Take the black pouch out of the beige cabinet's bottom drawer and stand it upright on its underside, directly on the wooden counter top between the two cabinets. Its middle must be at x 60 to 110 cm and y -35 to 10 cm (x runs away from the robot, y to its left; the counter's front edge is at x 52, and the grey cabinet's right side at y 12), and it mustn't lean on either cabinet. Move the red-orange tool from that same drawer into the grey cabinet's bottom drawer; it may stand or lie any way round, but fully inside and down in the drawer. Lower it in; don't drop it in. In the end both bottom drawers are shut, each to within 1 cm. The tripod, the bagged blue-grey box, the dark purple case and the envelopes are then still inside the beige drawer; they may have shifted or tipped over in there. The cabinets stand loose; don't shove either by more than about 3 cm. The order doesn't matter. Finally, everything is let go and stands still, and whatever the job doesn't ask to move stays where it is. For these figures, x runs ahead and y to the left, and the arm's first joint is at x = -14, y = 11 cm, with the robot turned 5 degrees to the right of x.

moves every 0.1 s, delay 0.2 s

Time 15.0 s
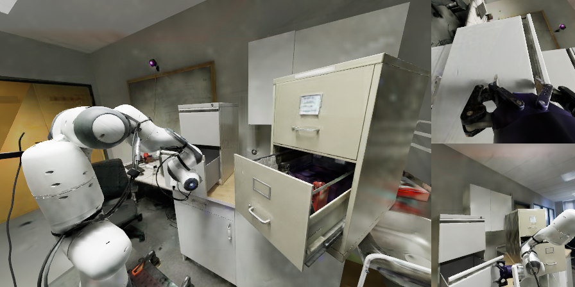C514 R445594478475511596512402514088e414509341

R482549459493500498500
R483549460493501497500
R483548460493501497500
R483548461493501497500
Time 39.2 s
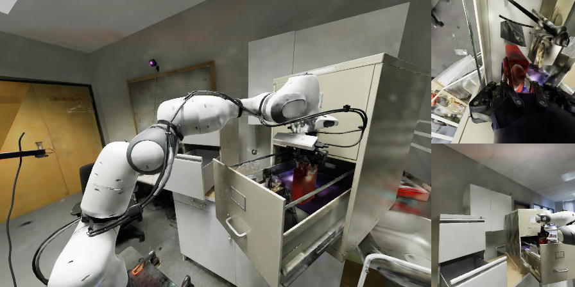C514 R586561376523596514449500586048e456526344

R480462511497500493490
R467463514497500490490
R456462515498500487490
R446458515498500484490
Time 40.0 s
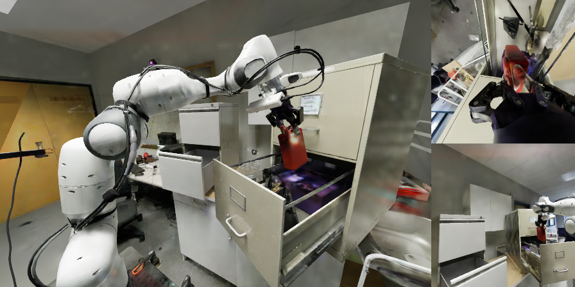C514 R569527383546588509451517585048e434514339

R455496529502495496490
R473501521501497498490
R479504525501496499490
R481505529502495501490
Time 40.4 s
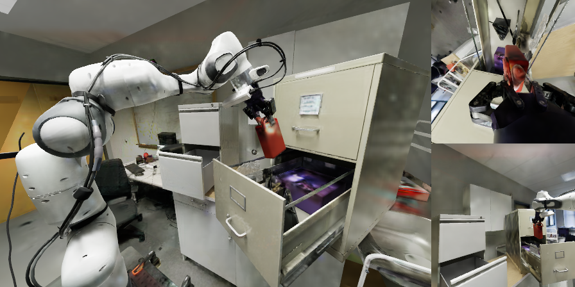C514 R552520391551585512448519583048e418509332

R479505535502495501490
R483503530502496501490
R481503533503495502490
R479503534503495503490
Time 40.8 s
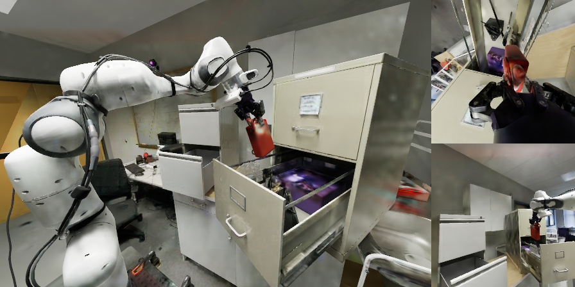C514 R542521400550585515443519580048e414508331

R476504537504494505490
R480504532504495505490
R478504533504495506490
R477505534504494506490
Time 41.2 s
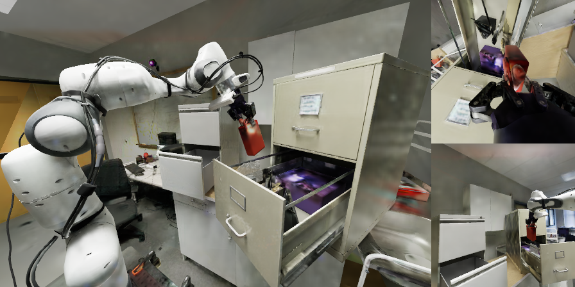C514 R536522410548586519438517577048e413508331

R473505539504494507490
R478505533503495506490
R477505535503495506490
R477505536503494507490
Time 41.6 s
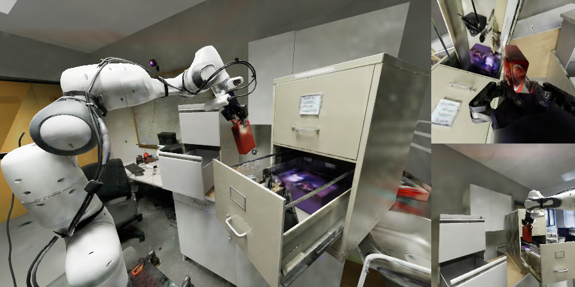C514 R528524419544587524433514573048e412508332

R475506540504494508490
R480505535503495507490
R481505537503495507490
R480505539503494507490
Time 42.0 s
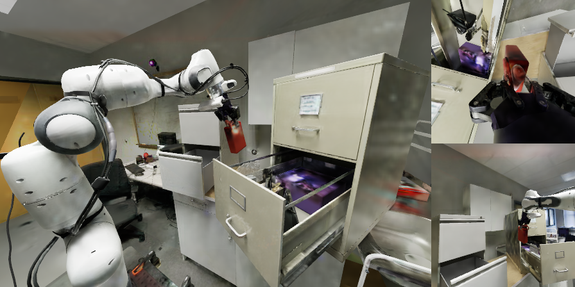C514 R520525428539588527428510569048e412508332

R477505544503494507490
R482503538503495507490
R482502540503495507490
R482501542503494507490
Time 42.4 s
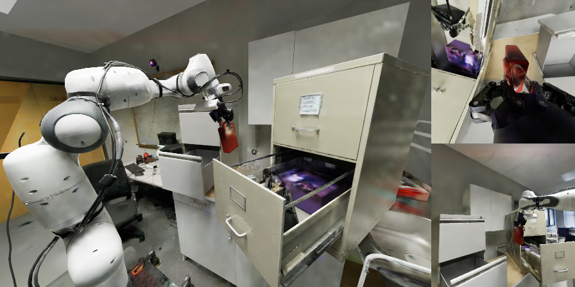C514 R512527437534589531424507565048e412508334

R479500545503494508490
R484500540503495507490
R483501541503495507490
R482503543503495508490
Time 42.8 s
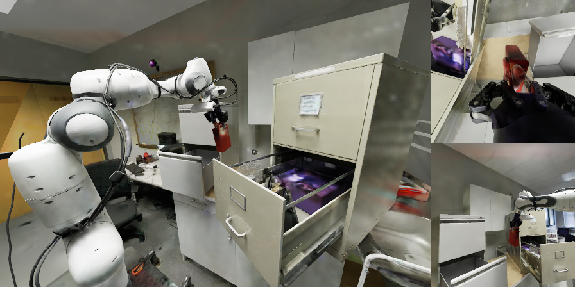C514 R504529447529590534420503560048e413508336

R479505546503494508490
R483503541503495507490
R483507541502496507490
R483510542502496508490
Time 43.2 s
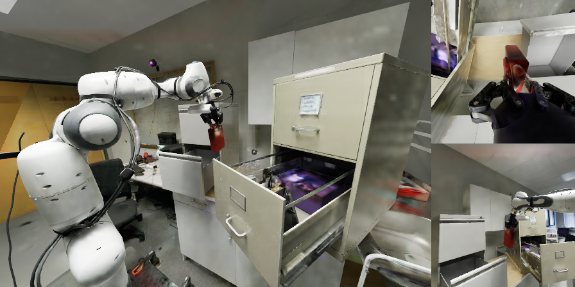C514 R497531456523590537417499555048e414509339

R481513546502496508490
R486511540502496507490
R486514541502497507490
R487517542502497507490
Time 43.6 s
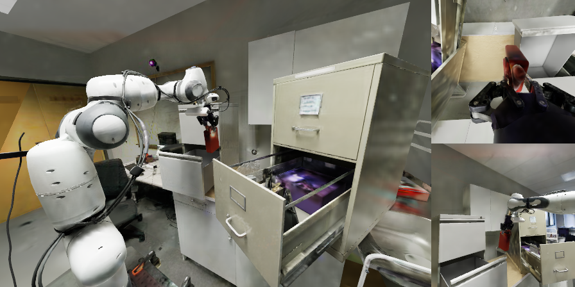C514 R491535464518591537415496552048e416510342

R485520545502498507490
R489517540502498506490
R489520540502499506490
R490523539502499506490
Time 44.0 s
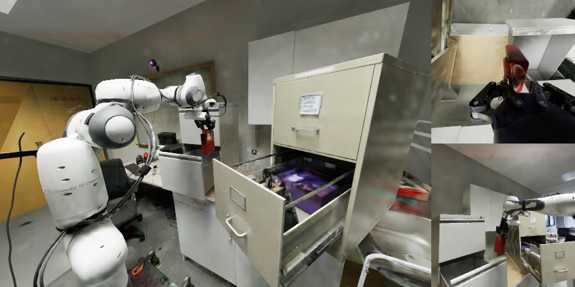C514 R484542473513592537413493548048e418511347

R489528540501500507490
R491523535501500506490
R491526535501500506490
R490528536501500506490
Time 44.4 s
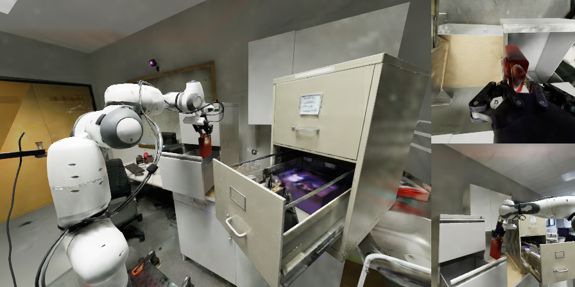C514 R479550480510593536412491547048e419512351

R489532537501500506490
R491527533501501506490
R491529533500501506490
R491531533500501506490
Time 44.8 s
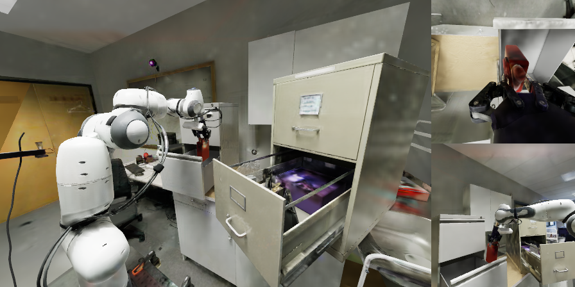C514 R475559487506594534412489546048e421514356

R489534536500501506490
R492528533500501505490
R493530533500501504490
R494532533499501503490
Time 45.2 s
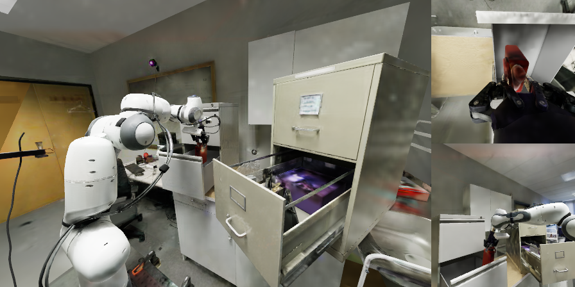C514 R471568493503594533412487545048e423516360

R495536535499501502490
R498530531
R500533531498501499490
R502536531497501497490
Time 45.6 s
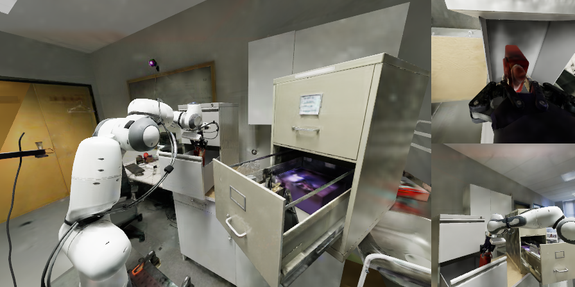C514 R466578499501595531412486545048e424519365

R503540532497501496490
R503534529498501497490
R505537528497501496490
R507538527497501494490
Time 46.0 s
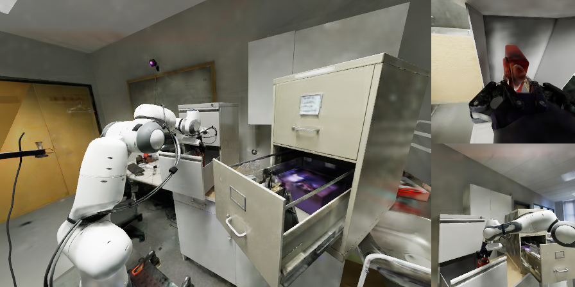C514 R464589504503596528411490544048e425522371

R509540527497502493490
R509530524498502495490
R508527521498502496490
R509524518499502497490
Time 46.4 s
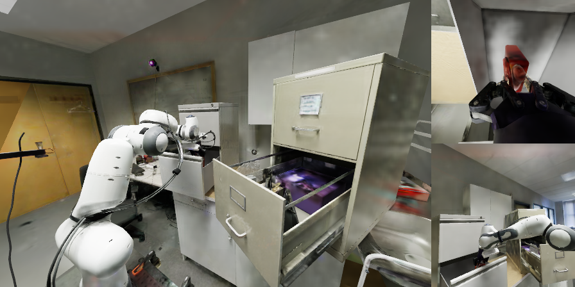C514 R464600509508597524410497544048e426527377

R510517515499502498490
R510518512
R510518511
R510518510
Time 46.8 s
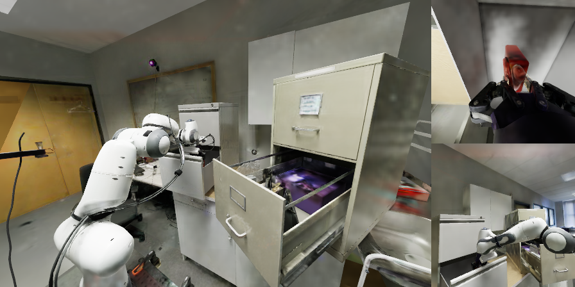C514 R464606511510597523410499544048e426530380

R509514509
R508514508
R507513507
R507514507
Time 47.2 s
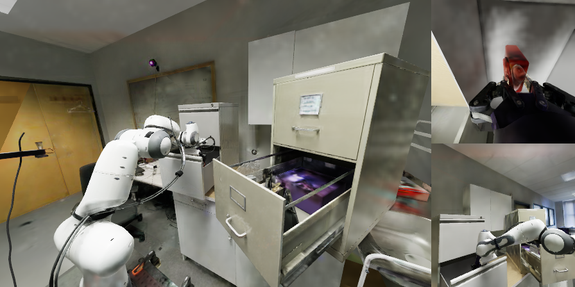C514 R464610512510597523410499544048e427531382

R507515506
R507516505
R507514505
R507511504
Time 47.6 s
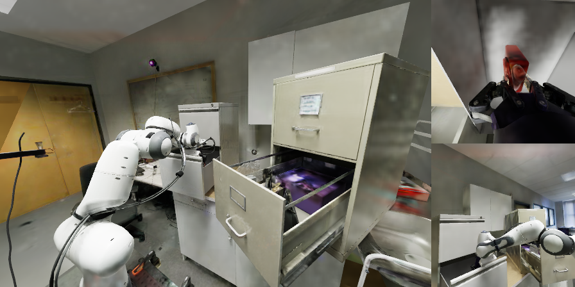C514 R464612512510597523410499544048e427532382

R507508504
R507507504
R507506503
R507506503
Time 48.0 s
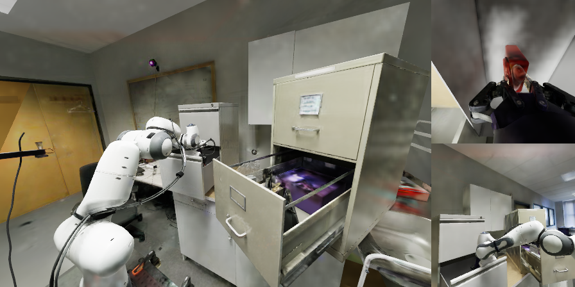C514 R464614513510597523410499544048e427532383

R506506503
R504505503
R503505503
R503505503
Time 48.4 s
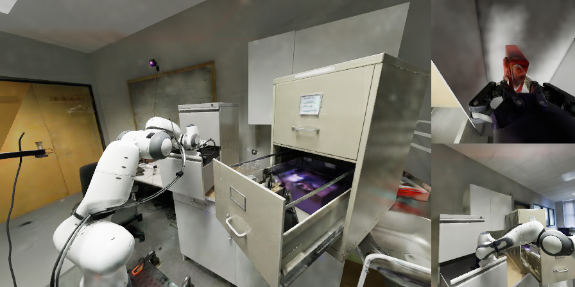C514 R465614513511597523411500545048e427532383

R503505503
R502505502
R501505501
R499505500
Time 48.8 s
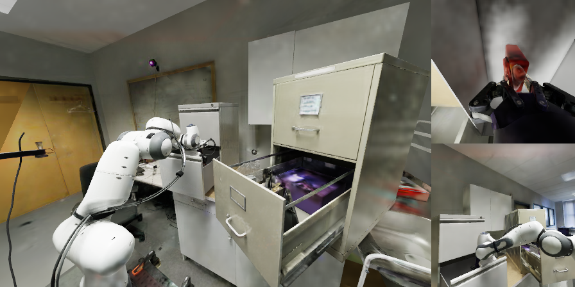C514 R466614513512597523411500545048e427533384

R498505499
R498505499
R498505498
R498505498499499500528
R498505498499499500528
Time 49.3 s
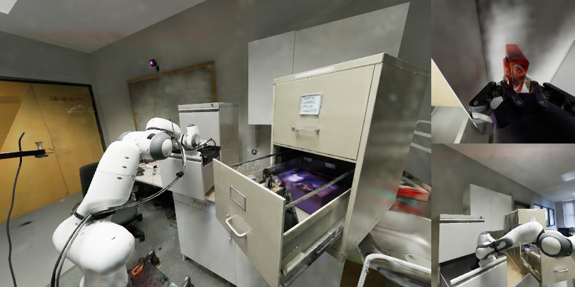C514 R466614514512597523411500546048e427533384

R498505498499499500528
R498502499500499500521
R498497499500500500512
R499494499
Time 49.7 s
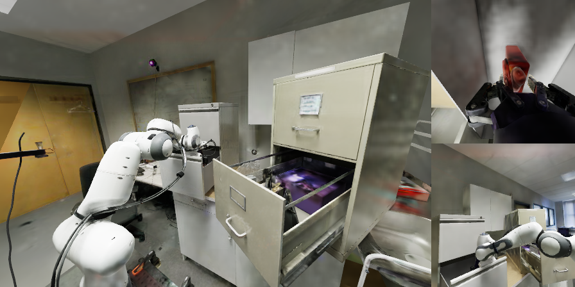C514 R466616514512597522411500546068e427534385

R499493498
R499494498
R499496497
R499497496
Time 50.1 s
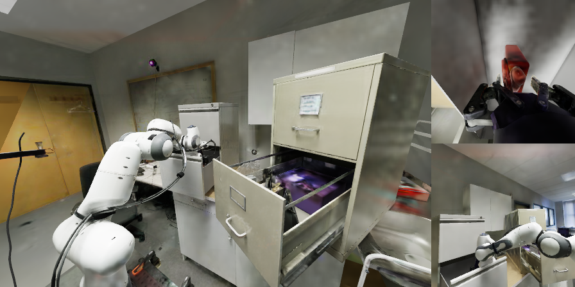C514 R466616514512597523411500545075e427534385

R499498496
R499499496
R499500496
R499486496
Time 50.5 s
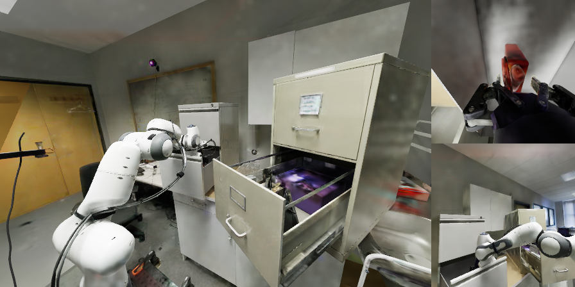C514 R466615515512597523411500545075e427534385

R499470497
R497451495
R496438494501500500500
R489436483502500499500
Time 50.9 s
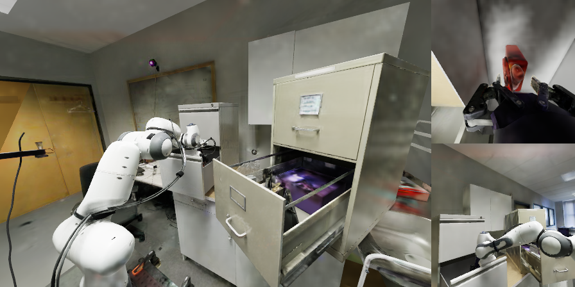C514 R466611513512597522411501546075e427532383

R483439473503500499500
R476444461503500499500
R471449451503500499500
R467453442504501499500
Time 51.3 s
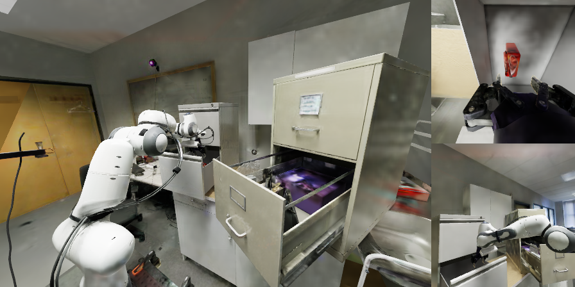C514 R465594511514596524411501546075e425527378

R465456436504501499500
R466468437505501499500
R469478441506501499500
R471487447507501499500
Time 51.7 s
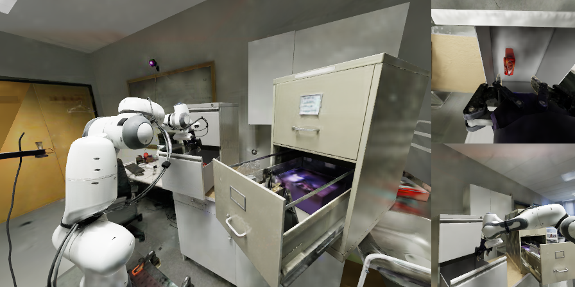C514 R457575496517595527411503545075e417516361

R477496462506501500500
R477501463507501500500
R476503463508500500500
R474503460509500500500
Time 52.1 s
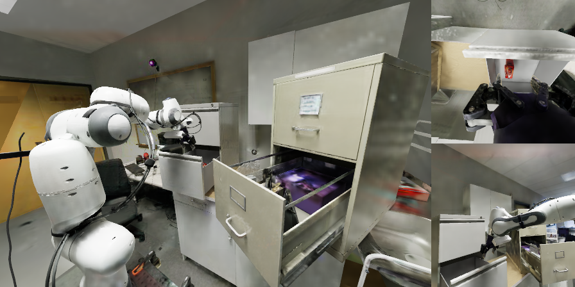C514 R451568482519593530411504546075e411510345

R473510458509500500500
R473517457510500500500
R478530466508500500500
R482541474507500501500
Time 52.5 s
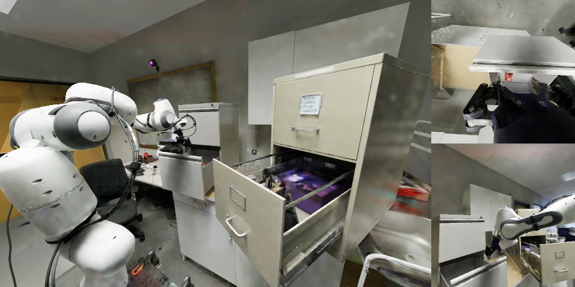C514 R445569471522591535411504545075e405508331

R487540483505500501500
R493542494505500502500
R497541502504501502500
R501533511504501502500
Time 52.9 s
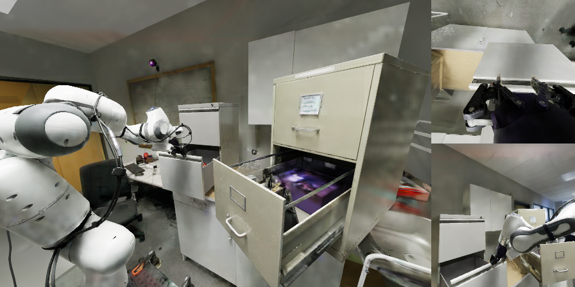C514 R441579462522589539410503544075e401508321

R505524517503501501500
R509514524503501501500
R512508528
R515504532
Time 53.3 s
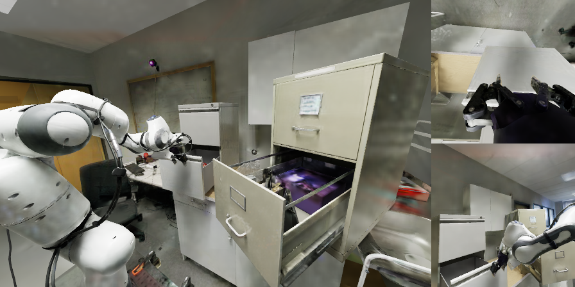C514 R440589462521589540410501544075e402508322

R516500534
R518499538
R518499540503501499500
R521500546504501499500
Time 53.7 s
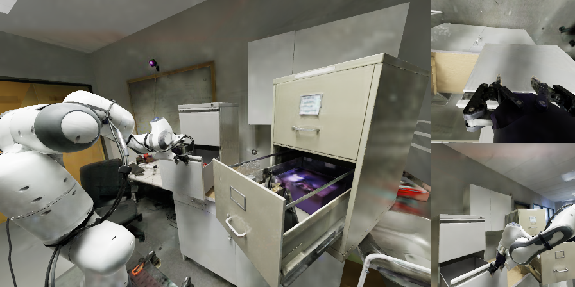C514 R442590465521589540410501544075e403508326

R524500552506501498500
R529500561507500498500
R532500567508500497500
R531500565508500498500
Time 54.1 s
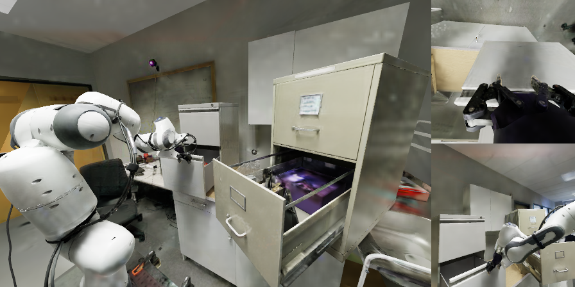C514 R446590473522589541411501545075e406508333

R532500567508500498500
R532500568508500498500
R533500569509500498500
R528500560508500498500
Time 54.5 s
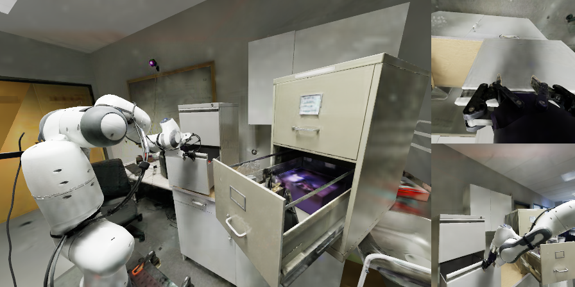C514 R452590484524586545411502545075e410509343

R528500561508500498500
R529500562508500498500
R530500565509500498500
R526499557508500498500
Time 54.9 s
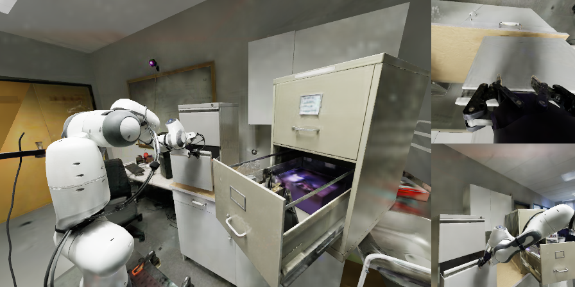C514 R458591496526584548411502545075e415512353

R528499560508500498500
R529499562507500499500
R529499563506500499500
R529499562505500499500
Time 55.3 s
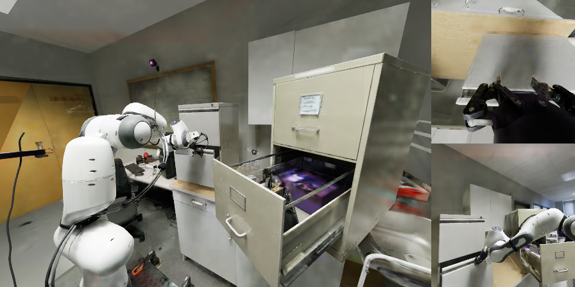C514 R463591506527582551411502545075e419516362

R524499552504499499500
R521499546504499500500
R518499541503499500500
R517499538
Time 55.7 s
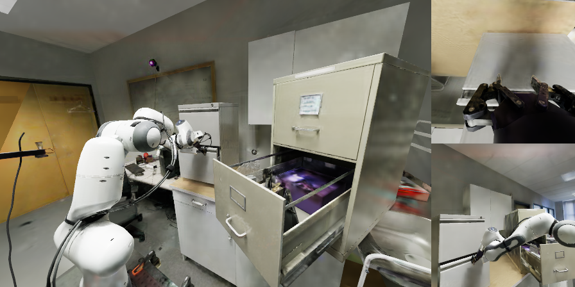C514 R468591517528580552411501546075e423521370

R516499536
R514499534
R512499529
R511499527
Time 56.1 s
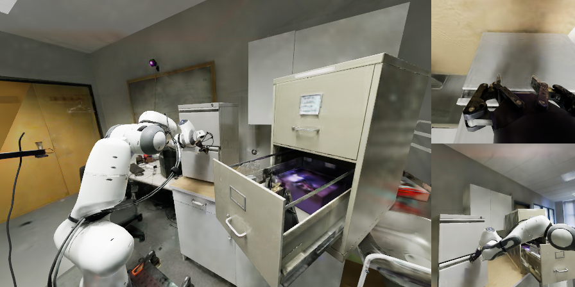C514 R471591523528580553411501546075e425525375

R510499525
R510499525
R510499525
R510499525503499500500
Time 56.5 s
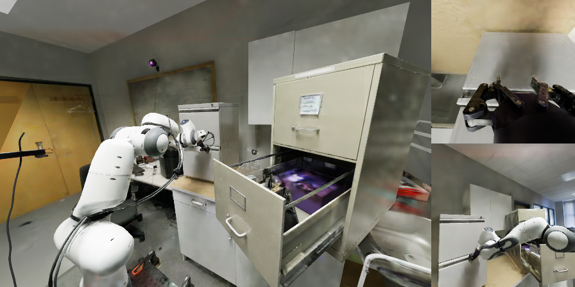C514 R473591526529580553411501546075e426528378

R508499522503499501500
R507499520503499501500
R506499518
R505499516
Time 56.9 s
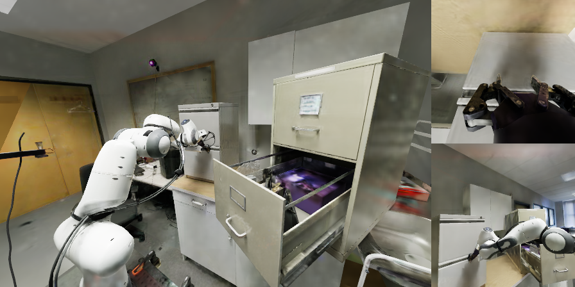C514 R474591528529580553411502546075e427530380

R505499515
R505499515
R504499514
R504499513
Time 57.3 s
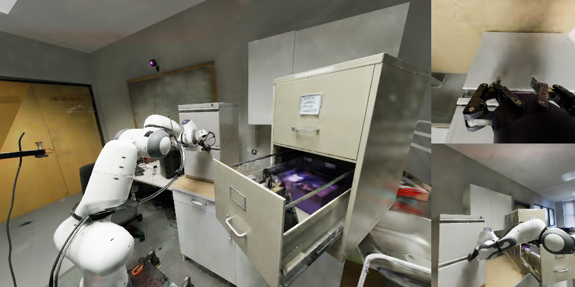C514 R475591529529580553411502546076e427530381

R504499513
R504499513503500501500
R504499513503500501500
R499495500503500501500
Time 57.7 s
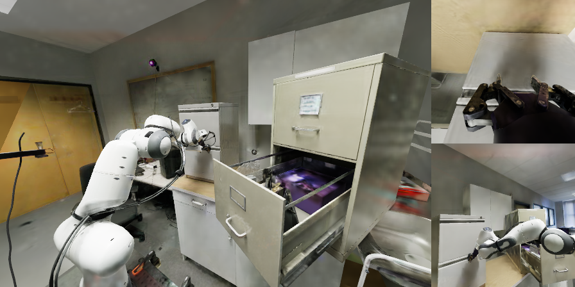C514 R475591529528580552411502546076e427531381

R493491488503499501500
R496487474
R499482459501499502500
R500484457
R506484451497498502500
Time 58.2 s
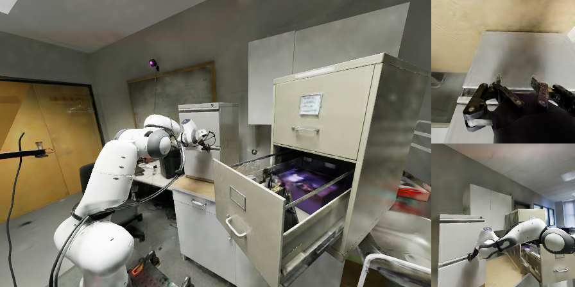C514 R475590529528580553411501545076e427529380

R510485449496498502500
R514487445495498503500
R510492455495498503500
R510491454495498503500
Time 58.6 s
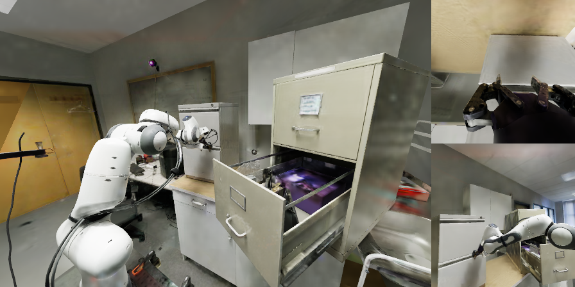C514 R479584519527581553411501545076e426524373

R509491453495497503500
R512489449494497503500
R509491456495498502500
R510490454495498502500
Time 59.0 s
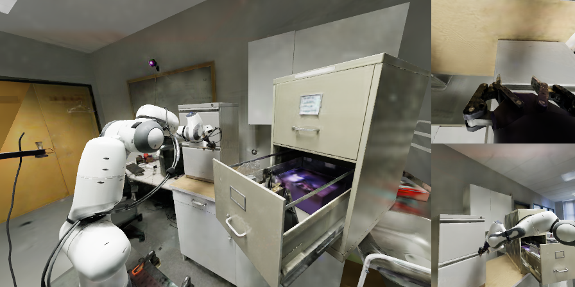C514 R485581510525583550410500544076e426520367

R510490453495498503500
R513489449494497503500
R510491457496498503500
R511490456496498502500
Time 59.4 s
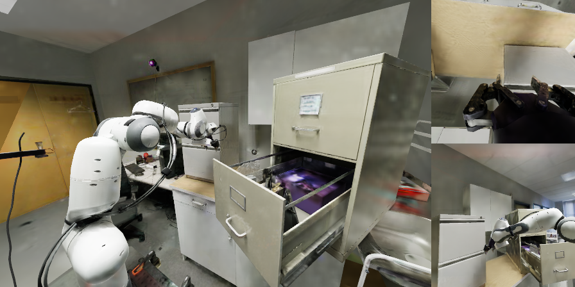C514 R491577500523586546410501543076e426517362

R511491454495498503500
R513490450494498503500
R510491458496498503500
R512490457496498502500
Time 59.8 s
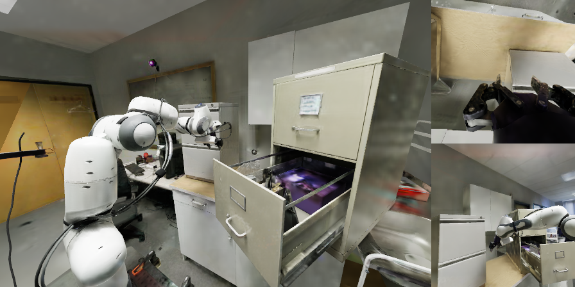C514 R496574490520588543409501541076e426515357

R513489456496498503500
R516489452495498503500
R512490460496499502500
R513489459496499502500
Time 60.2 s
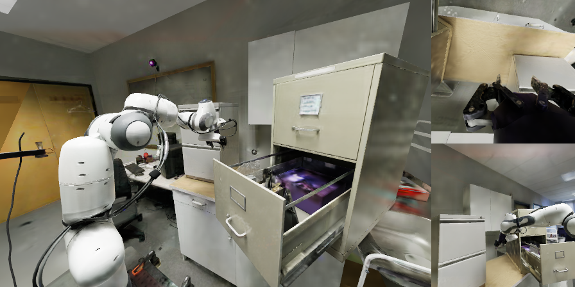C514 R502570480518590540408501540076e425514354

R513488459496498503500
R516486456496498503500
R514488464497498503500
R515488463497498503500
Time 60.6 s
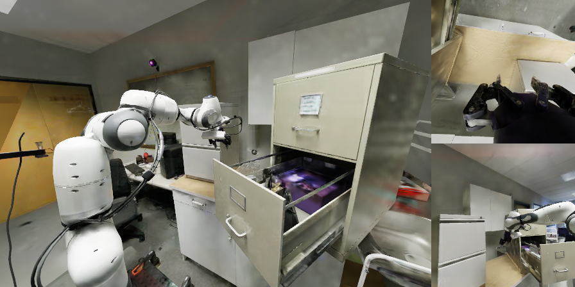C514 R508567470516592536408501539076e425513350

R515489461496498503500
R518488457496498503500
R514490465497498503500
R514489464497498503500
